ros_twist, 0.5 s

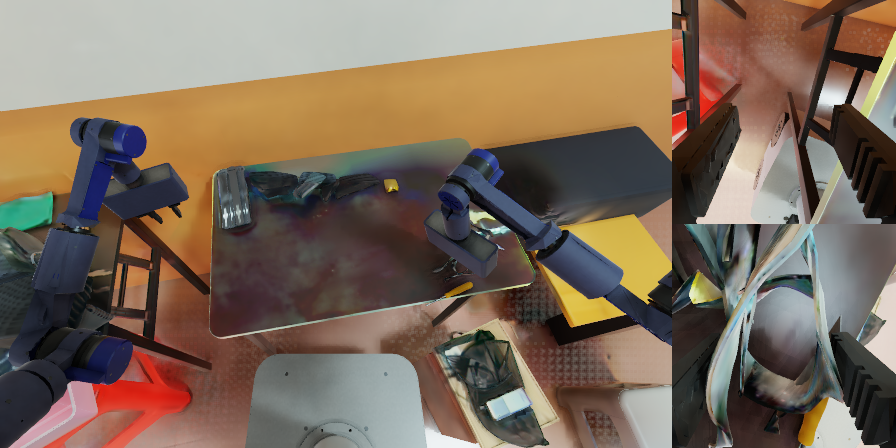R 433 -299 48, -2 -37 -93, -75 -61 26, 44. L 545 414 76, 3 -2 -100, 37 -93 3, 39. Base. Head 0 60. Camera 135 -1 751, 50 0 -87, 0 -100 0

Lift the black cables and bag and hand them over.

right_twist: {linear: {x: 0.026, y: 0.045, z: 0.096}, angular: {x: 0.01, y: -0.01, z: 0.29}}
right_gripper: {position: 0.030}
left_twist: {linear: {x: 0.000, y: 0.000, z: 0.000}, angular: {x: 0.00, y: 0.00, z: 0.00}}
left_gripper: {position: 0.040}
cmd_vel: {linear: {x: 0.000, y: 0.000}, angular: {z: 0.002}}
head: {pan: 0.00, tilt: 0.00}
